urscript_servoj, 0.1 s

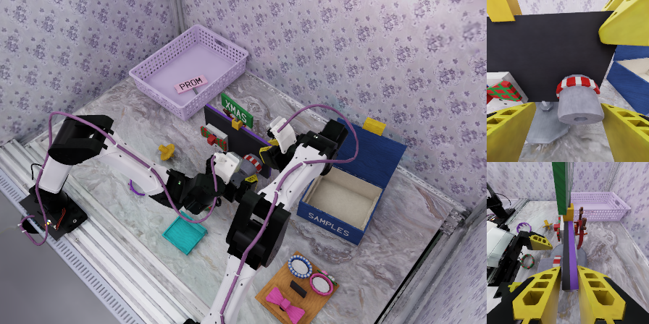R joints 9 129 117 -64 -61 -75, 449 -91 177, -1 88 -48, 100 1 1, 19. L joints -59 123 70 23 -55 -23, 391 -47 100, 96 3 -27, 3 -100 -2, 84. Camera -68 -481 1057, 42 38 -82, 67 -74 -1
servoj([0.1501, 2.2439, 2.0412, -1.1211, -1.0593, -1.3105]) # right
rq_move(203) # right
servoj([-1.0231, 2.1382, 1.2276, 0.4089, -0.9640, -0.4061]) # left
rq_move(23) # left

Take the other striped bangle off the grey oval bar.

rq_move(204) # right
servoj([-0.9986, 2.1822, 1.2942, 0.4608, -0.9134, -0.3594]) # left
rq_move(22) # left
